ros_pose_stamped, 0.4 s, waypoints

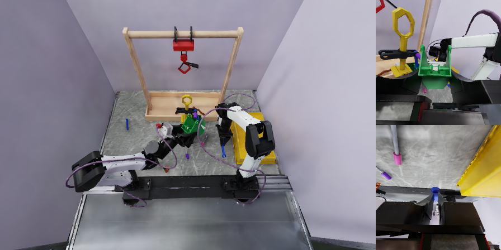R 218 -214 100, -21 4 -98, 2 -100 -5, 12. L 202 -15 298, 65 -70 29, -76 -56 35, 70. Camera -184 0 968, 53 -1 -85, -1 -100 0
right_pose: {position: {x: 0.2180, y: -0.2141, z: 0.1003}, orientation: {x: -0.994, y: -0.014, z: 0.108, w: 0.022}}
right_gripper: {position: 0.0115}
left_pose: {position: {x: 0.2025, y: -0.0147, z: 0.2981}, orientation: {x: 0.579, y: -0.134, z: 0.666, w: 0.452}}
left_gripper: {position: 0.0700}

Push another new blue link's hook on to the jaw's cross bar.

right_pose: {position: {x: 0.2416, y: -0.1892, z: 0.2389}, orientation: {x: -0.977, y: 0.046, z: -0.057, w: 0.201}}
right_gripper: {position: 0.0000}
left_pose: {position: {x: 0.2025, y: -0.0147, z: 0.2961}, orientation: {x: 0.580, y: -0.134, z: 0.664, w: 0.451}}
left_gripper: {position: 0.0283}
